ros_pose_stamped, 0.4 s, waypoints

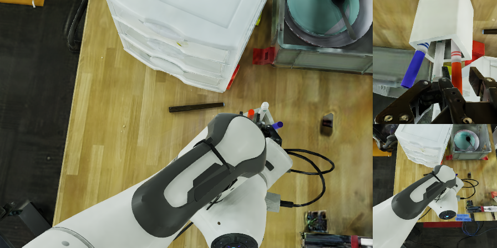R 759 -142 128, 64 37 -67, -60 79 -13, 28. Camera 513 -197 955, 17 17 -97, 71 -70 0
pose: {position: {x: 0.7591, y: -0.1424, z: 0.1279}, orientation: {x: -0.314, y: 0.858, z: 0.071, w: 0.401}}
gripper: {position: 0.0275}

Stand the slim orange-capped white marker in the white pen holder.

pose: {position: {x: 0.7252, y: -0.1622, z: 0.1874}, orientation: {x: -0.314, y: 0.858, z: 0.071, w: 0.401}}
gripper: {position: 0.0276}
